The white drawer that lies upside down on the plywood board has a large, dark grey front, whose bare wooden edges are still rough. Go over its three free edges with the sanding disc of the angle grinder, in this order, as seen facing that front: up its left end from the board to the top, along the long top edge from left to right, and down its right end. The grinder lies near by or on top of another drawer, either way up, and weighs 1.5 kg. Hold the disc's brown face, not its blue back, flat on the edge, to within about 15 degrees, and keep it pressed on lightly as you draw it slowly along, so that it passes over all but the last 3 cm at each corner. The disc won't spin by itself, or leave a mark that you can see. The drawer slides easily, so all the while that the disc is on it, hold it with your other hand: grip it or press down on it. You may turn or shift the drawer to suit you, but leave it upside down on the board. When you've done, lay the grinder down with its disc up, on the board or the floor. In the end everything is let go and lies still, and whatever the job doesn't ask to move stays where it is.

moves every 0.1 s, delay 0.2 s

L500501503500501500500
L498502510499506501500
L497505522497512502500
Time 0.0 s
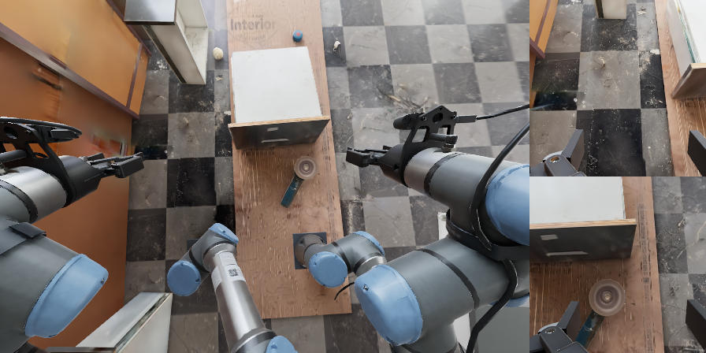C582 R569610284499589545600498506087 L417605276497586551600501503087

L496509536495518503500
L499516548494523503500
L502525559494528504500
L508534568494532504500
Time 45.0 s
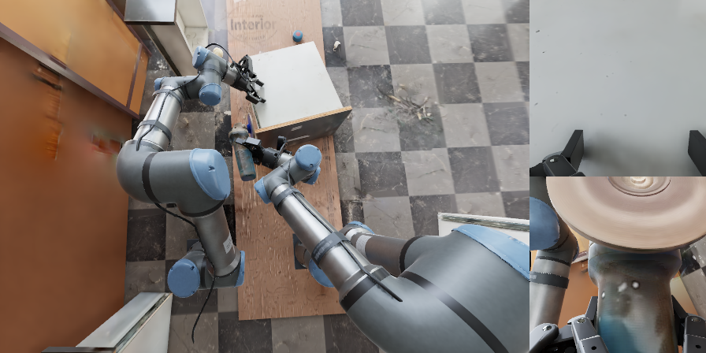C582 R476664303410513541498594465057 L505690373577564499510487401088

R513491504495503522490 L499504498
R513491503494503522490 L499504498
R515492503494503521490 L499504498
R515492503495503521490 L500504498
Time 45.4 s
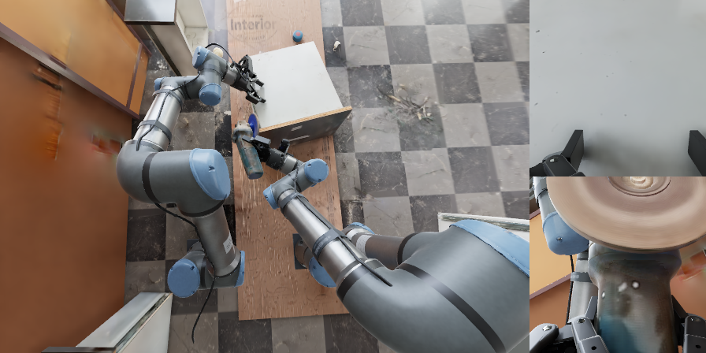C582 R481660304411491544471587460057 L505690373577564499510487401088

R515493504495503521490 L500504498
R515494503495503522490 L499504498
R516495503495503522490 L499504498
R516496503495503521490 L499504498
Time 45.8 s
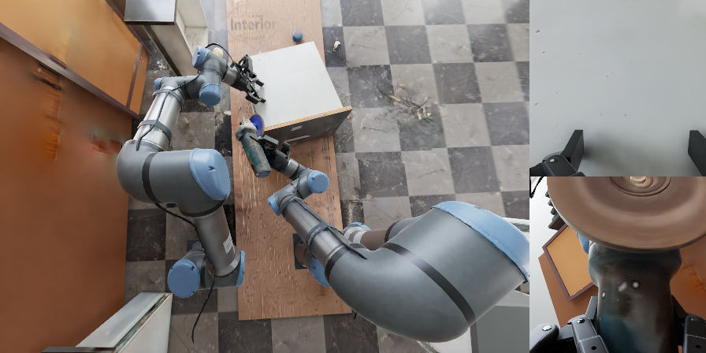C582 R486657305418470548448573456057 L505690373577564499510487401088

R510498502496502513490 L500504498
R509499502496502512490 L500504498
R510498501497502513490 L499504498
R512498502497502515490 L499504498
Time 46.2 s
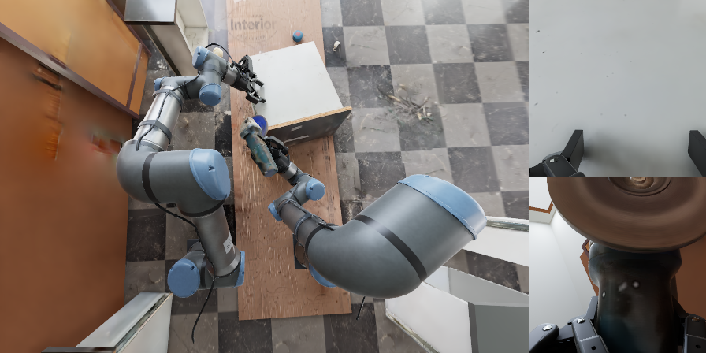C582 R491655307428456553432557454057 L505690373577564499510487401088

R510499501497502513490 L499504498
R510500501497501512490 L500504498
R510501501497501512490 L500504498
R509500501498501510490 L499504498
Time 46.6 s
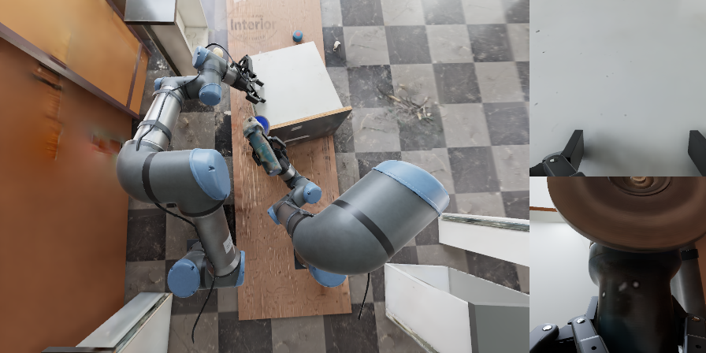C582 R495655307438446557422542454057 L505690373577564499510487401088

R507501500498501509490 L499504498
R506500500498501508490 L499504498
R506501501498501508490 L500504498
R506501501498501507490 L500504498
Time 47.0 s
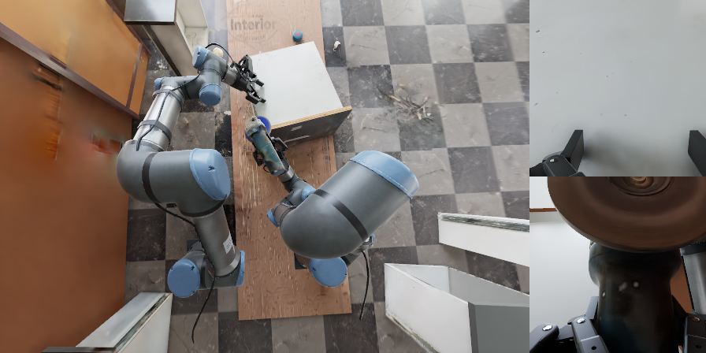C582 R498655308446440559417531454057 L505690373577564499510487401088

R506502500498501506490 L499504498
R505501500498501506490 L499504498
R504500500499501504490 L499504498
R503501500499500504490 L500504498
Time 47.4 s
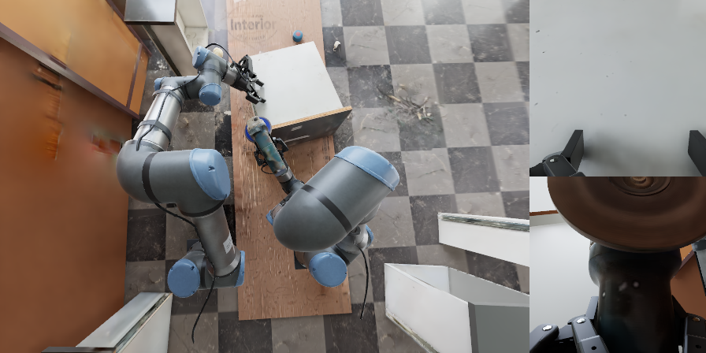C582 R500655308452437561414522455057 L505690373577564499510487401088

R503501499499500504490 L500504498
R504501500499500504490 L499504498
R503501500499501504490 L499504498
R503501500499501504490 L499504498
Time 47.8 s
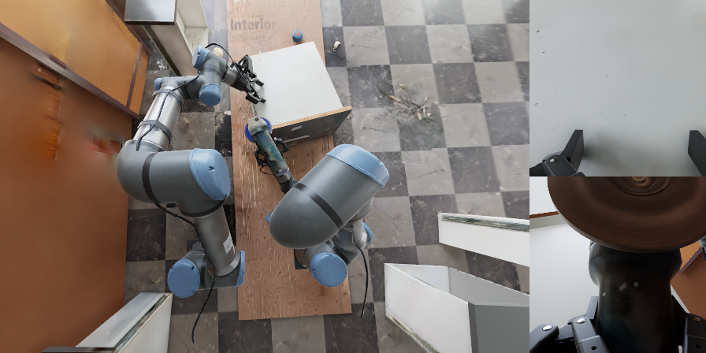C582 R501655308455436562412517455057 L505690373577564499510487401088

R503501500499501504490 L500504498
R504500500499500503490 L500504498
R503501500499500503490 L499504498
R503501499499500504490 L499504498
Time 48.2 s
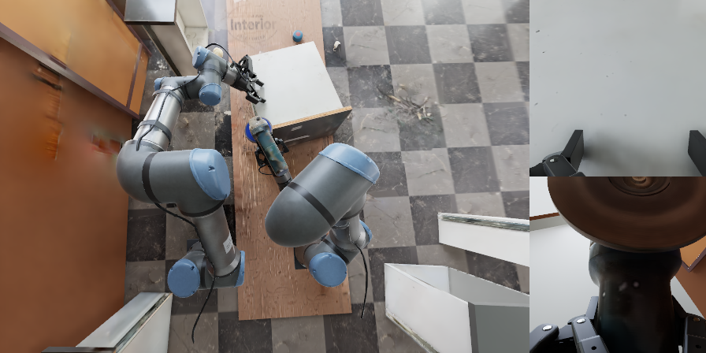C582 R503655308459434563411513456057 L505690373577564499510487401088

R503501499499500504490 L499504498
R503501500499500504490 L500504498
R503501500499500503490 L500504498
R502501500 L499504498
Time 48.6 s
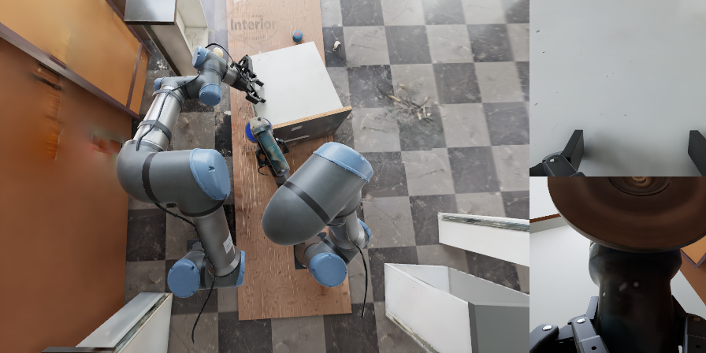C582 R504655309462433564411508456057 L505690373577564499510487401088

L499504498
L499504498
L500504498
L500504498
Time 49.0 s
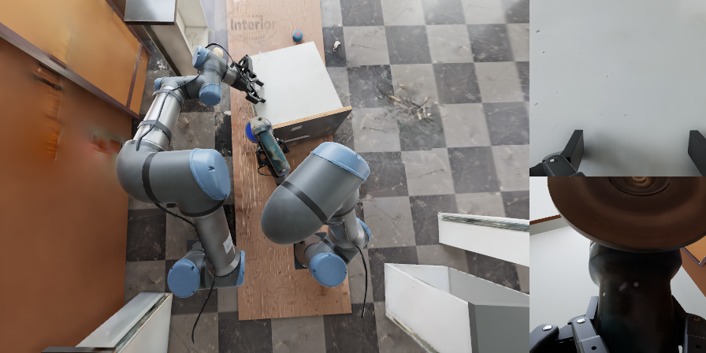C582 R504655309464433565410506456057 L505690373577564499510487401088

L499504498
L499504498
L499504498
L500504498
R500501500 L500504498
R500502499 L499504498
R500503499 L499504498
R499503499 L499504498
R499503500 L500504498
R499502500 L500504498
R500502500 L499504498
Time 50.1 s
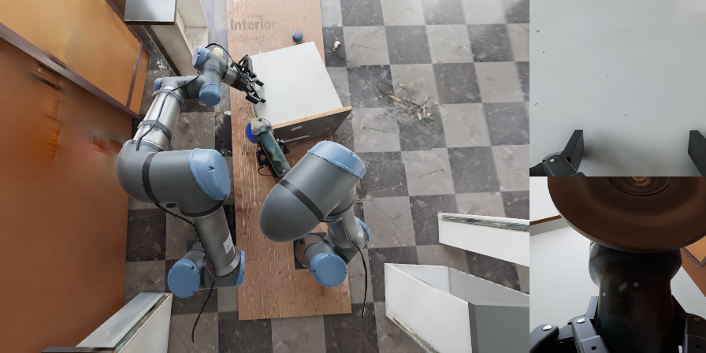C582 R504657308464433565411506456057 L505690373577564499510487401088

R500502500 L499504498
R499503500 L499504498
R499503500 L500504498
R499503500 L500504498
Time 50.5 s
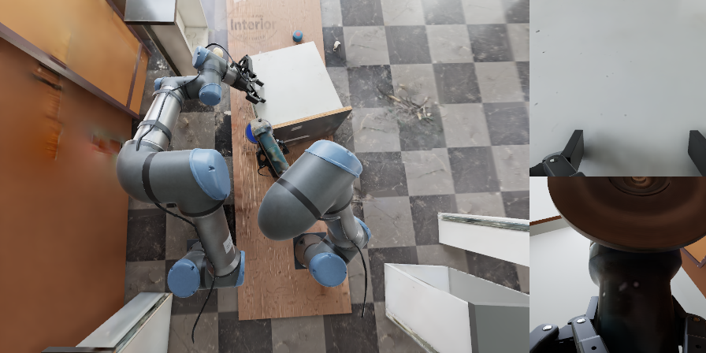C582 R504657308464433565411506456057 L505690373577564499510487401088

R500502500 L499504498
R499502500 L499504498
R499502499500501499490 L499504498
R499502500 L500504498
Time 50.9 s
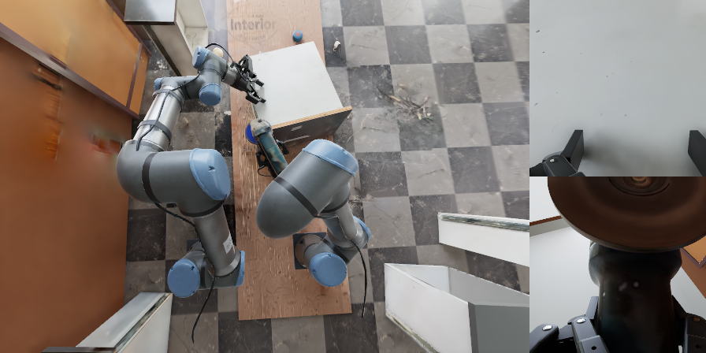C582 R504659308464433565411506456057 L505690373577564499510487401088

R500502499 L500504498
R500503500 L499504498
R500503500 L499504498
R500500500 L499504498
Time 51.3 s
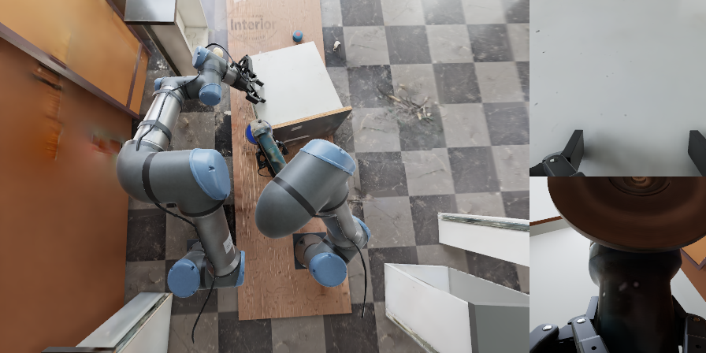C582 R504659308464433565410507456057 L505690373577564499510487401088

L500504498
L500504498
L499504498
L499504498
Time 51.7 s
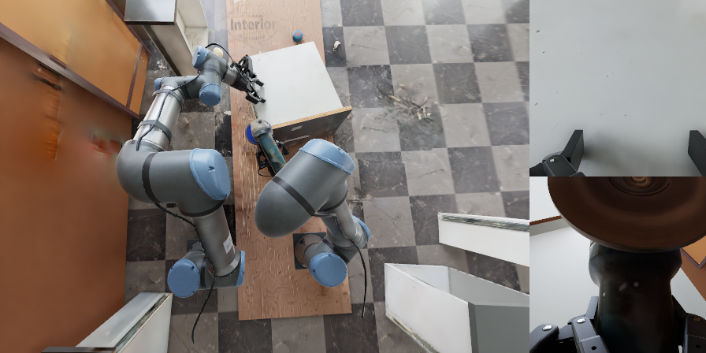C582 R504659308464433565410506456057 L505690373577564499510487401088

R505500502 L499504498
R511500504500500499490 L500504498
R515500506500500498490 L500504498
R516500506 L499504498
R516500505 L499504498
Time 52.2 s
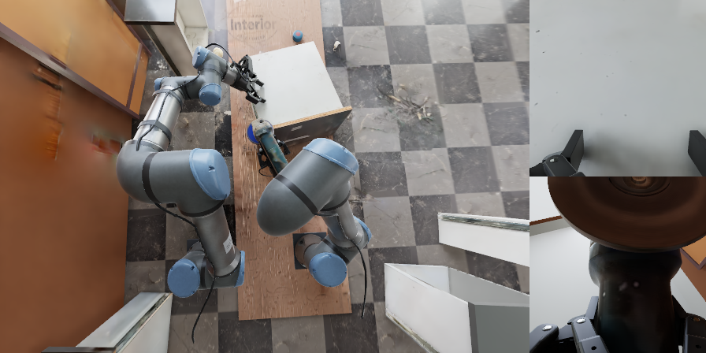C582 R506659308463434565410507456057 L505690373577564499510487401088

R517500505499500500490 L499504498
R511500503 L500504498
R511501503 L500504498
R512501503 L499504498
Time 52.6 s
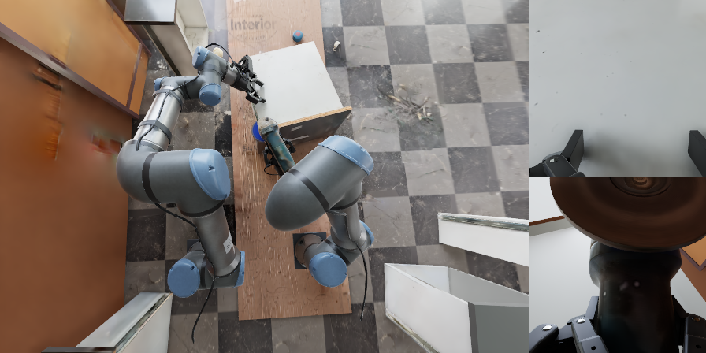C582 R512659310462434565411508456057 L505690373577564499510487401088

R517501505 L499504498
R511501503 L499504498
R511501503 L500504498
R512500503 L500504498
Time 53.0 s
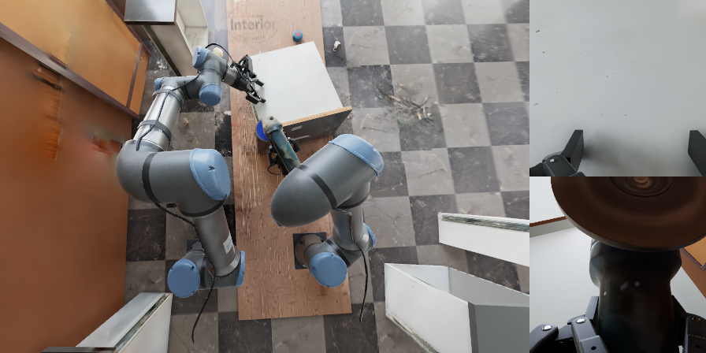C582 R516659311462435565411508456058 L505690373577564499510487401088

R517500505 L499504498
R511500504 L499504498
R511500504499500500490 L499504498
R512500503 L500504498
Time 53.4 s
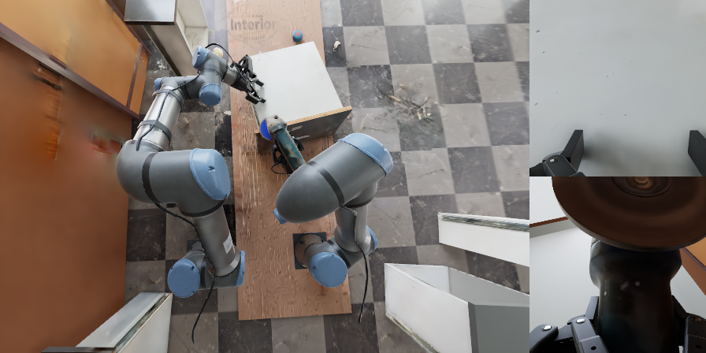C582 R521660313462435565411508456058 L505690373577564499510487401088

R517500505 L500504498
R511500503 L499504498
R511500504 L499504498
R512500503 L499504498
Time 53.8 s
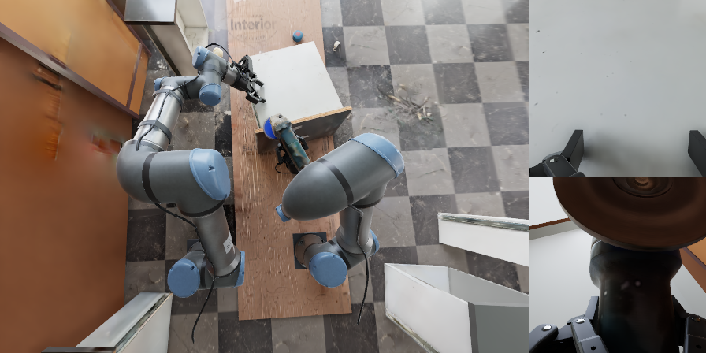C582 R525660314462435566411508456058 L505690373577564499510487401088

R517500505 L500504498
R511500503 L500504498
R511500503 L499504498
R512500503500500499490 L499504498
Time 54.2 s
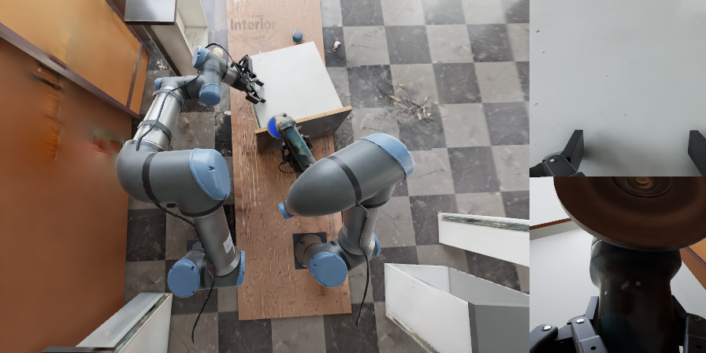C582 R529660315462435566411508456058 L505690373577564499510487401088

R517500505 L499504498
R511500504 L500504498
R511500504 L500504498
R512500504 L499504498
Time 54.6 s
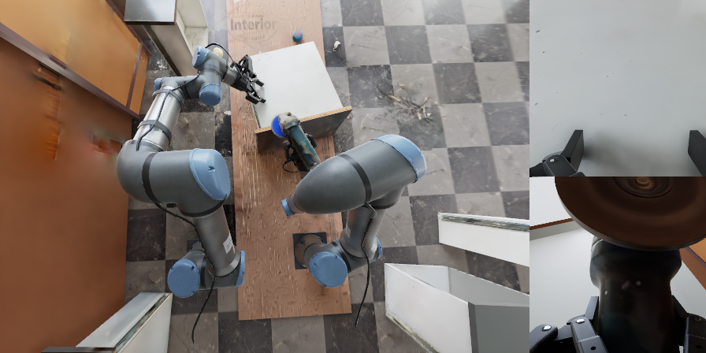C582 R534660316461436566411509456058 L505690373577564499510487401088

R517500505 L499504498
R511500503 L499504498
R511500503 L500504498
R512500503499500500490 L500504498
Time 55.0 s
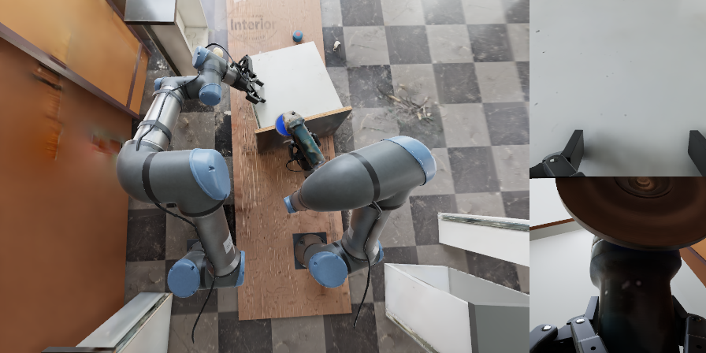C582 R538660317461436566411509456058 L505690373577564499510487401088

R517500505 L499504498
R511500503 L499504498
R511500504 L499504498
R512500504 L500504498
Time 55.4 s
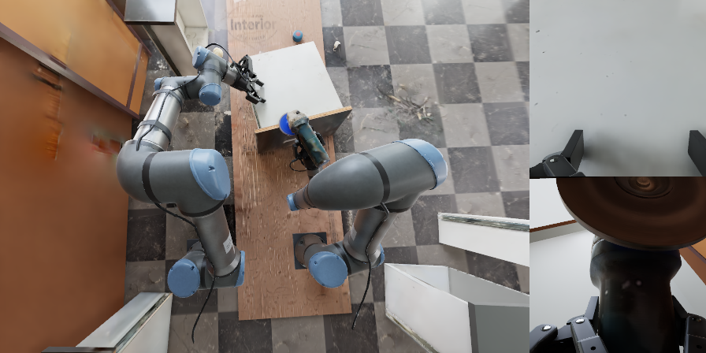C582 R543660318461437567411508456058 L505690373577564499510487401088

R517500505 L500504498
R511500503 L499504498
R512500503 L499504498
R513500504 L499504498
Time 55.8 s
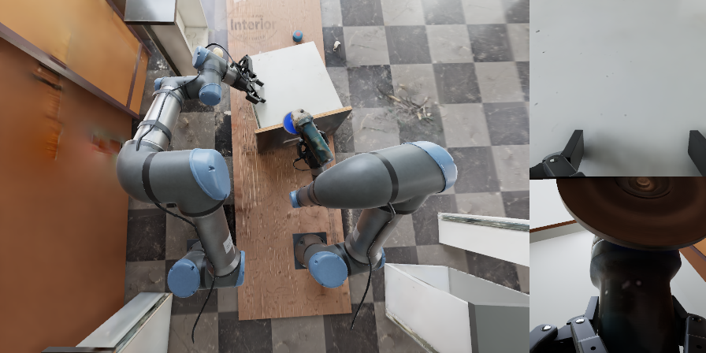C582 R547660320461437567411508456058 L505690373577564499510487401088

R517500505 L500504498
R511500503 L500504498
R511501503 L499504498
R513501503499500499490 L499504498
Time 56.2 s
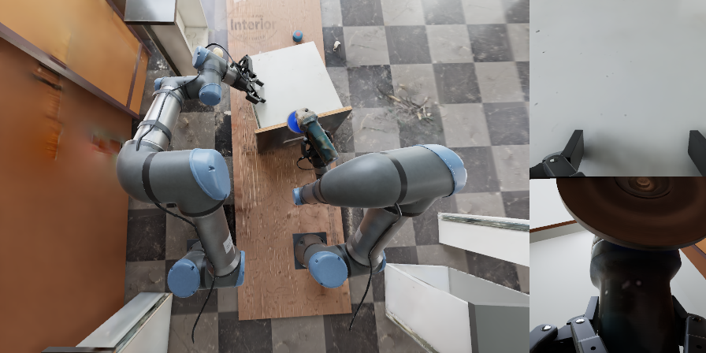C582 R552660321461437567411508456058 L505690373577564499510487401088

R517501505 L499504498
R511500503 L500504498
R511500504 L500504498
R512500504 L499504498
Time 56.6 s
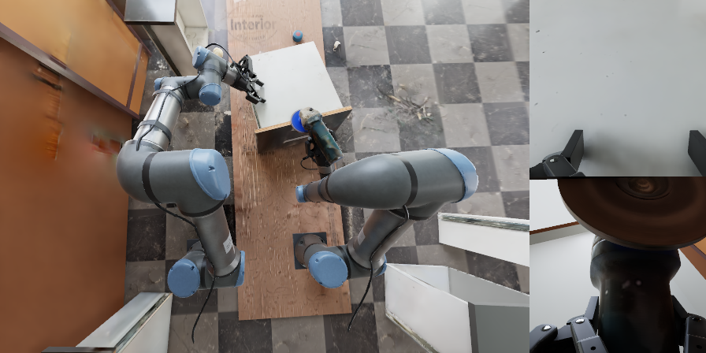C582 R556660322460438567411509455058 L505690373577564499510487401088

R518500505 L499504498
R511501503 L499504498
R512501503 L500504498
R512501503 L500504498
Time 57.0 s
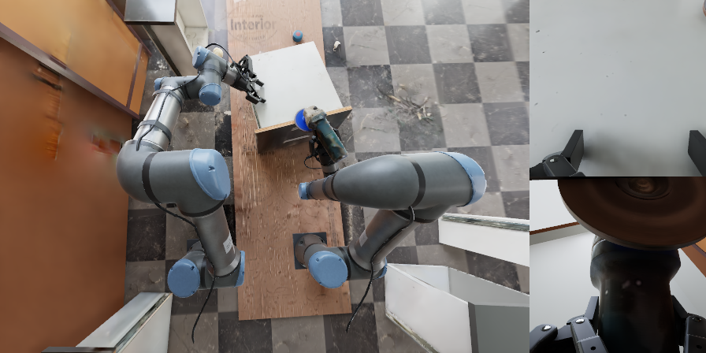C582 R560660323460438567411509456058 L505690373577564499510487401088

R517501505 L499504498
R511501503 L499504498
R512501503 L499504498
R513501503 L500504498
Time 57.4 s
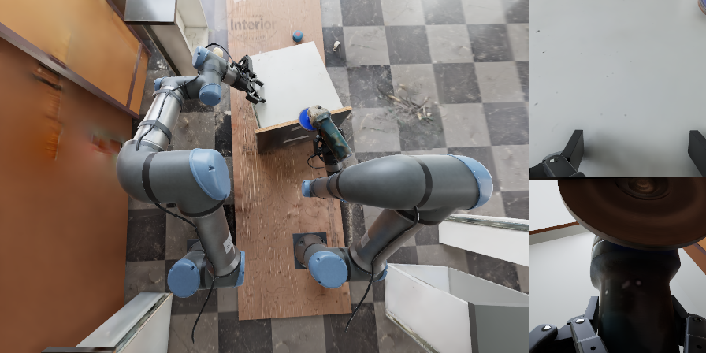C582 R565661324460437567411509455058 L505690373577564499510487401088

R518501505 L500504498
R511501504 L499504498
R511501503499501500490 L499504498
R512501503 L499504498
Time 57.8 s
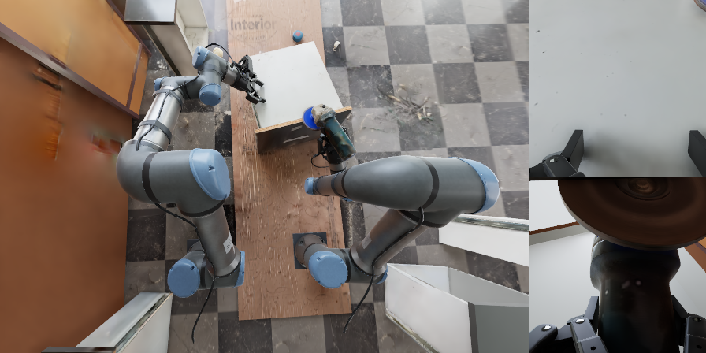C582 R569661325460437567411509456058 L505690373577564499510487401088

R518501505 L500504498
R512500504 L500504498
R511500504 L499504498
R512500503 L499504498
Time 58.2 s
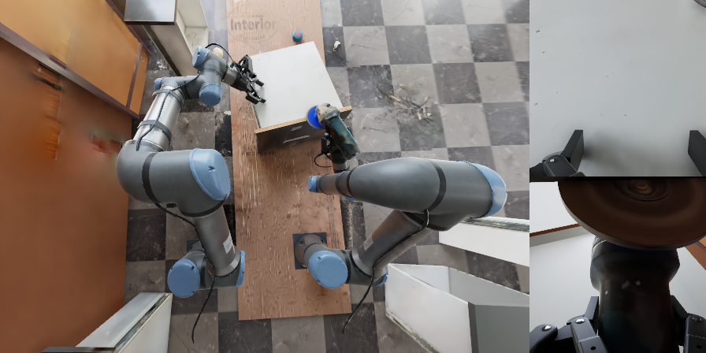C582 R574661327461438568411509456058 L505690373577564499510487401088

R518500505 L499504498
R512501503 L500504498
R512501503 L500504498
R512501503499500499490 L499504498
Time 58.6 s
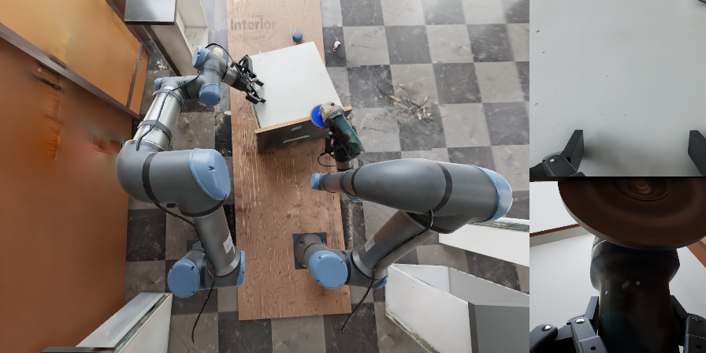C582 R578661328461438568411509456058 L505690373577564499510487401088

R517501505 L499504498
R512501503 L499504498
R512500503 L500504498
R513500503 L500504498
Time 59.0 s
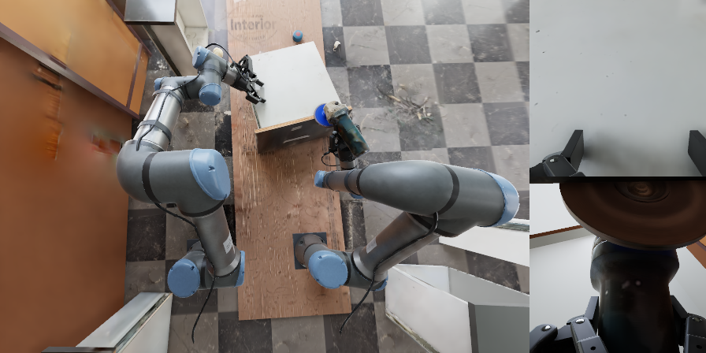C582 R582661329460439568411509456058 L505690373577564499510487401088

R517500505 L499504498
R512500503 L499504498
R512501503 L499504498
R513501504 L500504498
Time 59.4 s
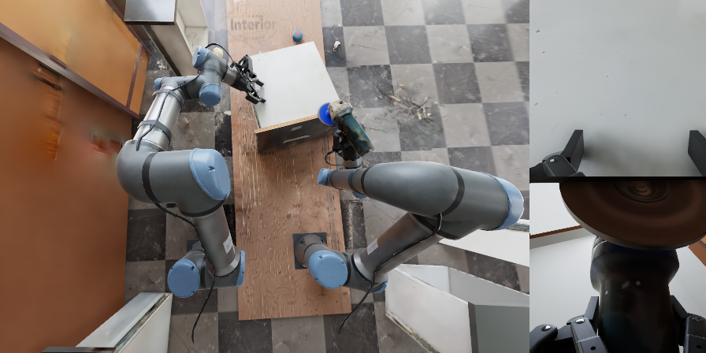C582 R587661330460439568411509456058 L505690373577564499510487401088

R517501505 L500504498
R512500503 L499504498
R512501503 L499504498
R513501504 L499504498
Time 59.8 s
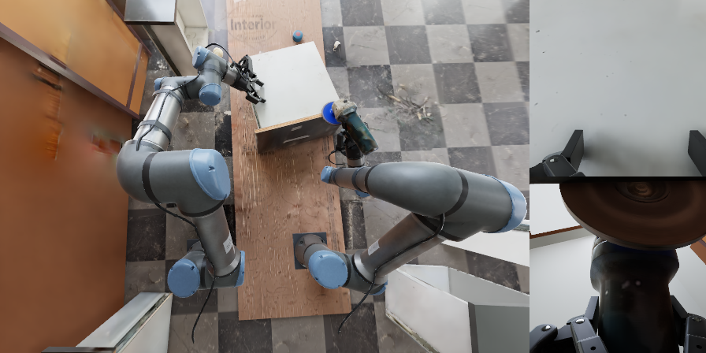C582 R591661331460439568411509456058 L505690373577564499510487401088

R518501505 L500504498
R512501503 L500504498
R512501503 L499504498
R513501503499500500490 L499504498
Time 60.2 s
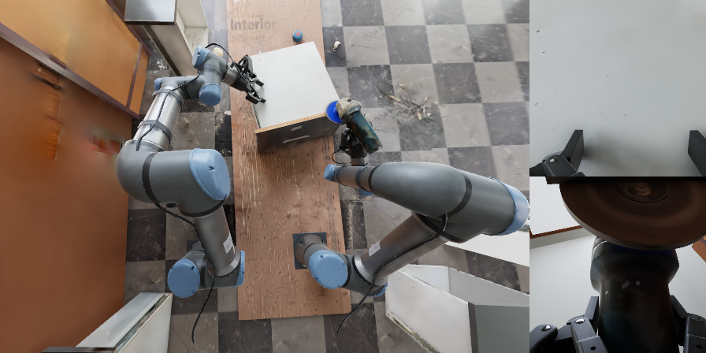C582 R596661332460439568411509456058 L505690373577564499510487401088

R517501504 L499504498
R512501503 L500504498
R512500504 L500504498
R513500504 L499504498
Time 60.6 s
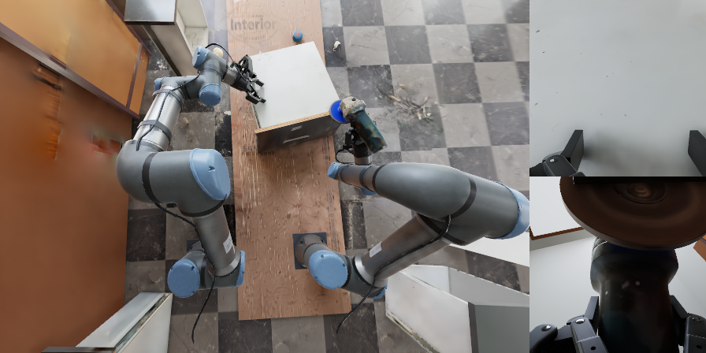C582 R600662334460440569411509456058 L505690373577564499510487401088

R518500504 L499504498
R512501503 L499504498
R512501503 L500504498
R511501503 L500504498
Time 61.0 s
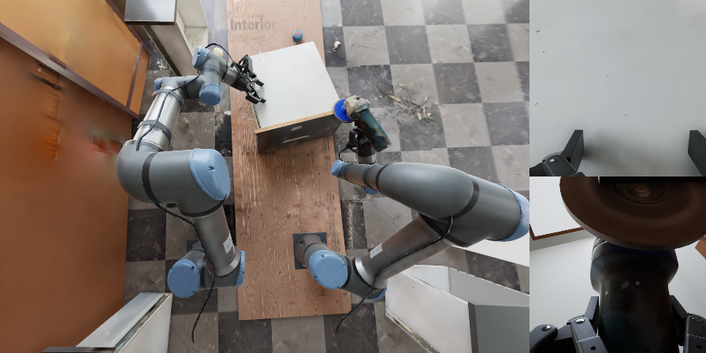C582 R605661335460440569411509456058 L505690373577564499510487401088

R514501503499500500490 L499504498
R513501503 L499504498
R512501503 L499504498
R511500503 L500504498
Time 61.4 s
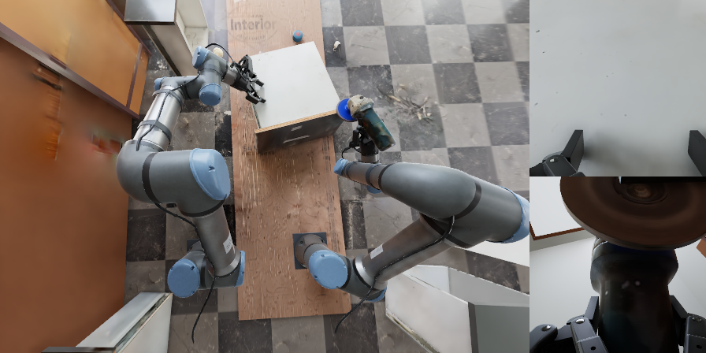C582 R608662336459440569411509455058 L505690373577564499510487401088

R510500503 L500504498
R509500502 L499504498
R509501502 L499504498
R508501502 L499504498
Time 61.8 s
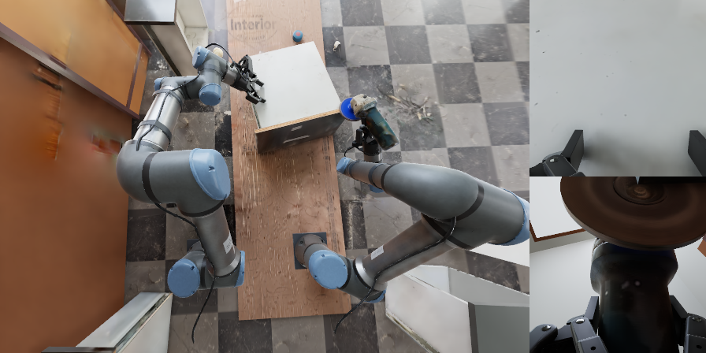C582 R612662337459440569411509455058 L505690373577564499510487401088

R507501502 L500504498
R506500501 L500504498
R506500501 L499504498
R506501501 L499504498
